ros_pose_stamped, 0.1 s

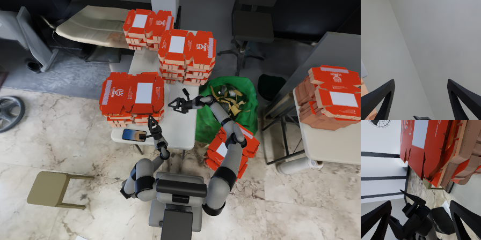R 486 98 267, -5 93 -37, 17 -35 -92, 78. L 386 215 283, 61 35 71, -62 -35 71, 70. Camera -35 14 1244, 41 2 -91, 10 -99 2
right_pose: {position: {x: 0.4862, y: 0.0983, z: 0.2667}, orientation: {x: -0.822, y: -0.086, z: -0.029, w: 0.562}}
right_gripper: {position: 0.0779}
left_pose: {position: {x: 0.3858, y: 0.2151, z: 0.2832}, orientation: {x: 0.192, y: 0.331, z: 0.797, w: 0.467}}
left_gripper: {position: 0.0704}

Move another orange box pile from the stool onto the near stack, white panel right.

right_pose: {position: {x: 0.4895, y: 0.0925, z: 0.2721}, orientation: {x: -0.813, y: -0.085, z: -0.038, w: 0.574}}
right_gripper: {position: 0.0808}
left_pose: {position: {x: 0.3790, y: 0.2131, z: 0.2833}, orientation: {x: 0.190, y: 0.332, z: 0.799, w: 0.463}}
left_gripper: {position: 0.0813}
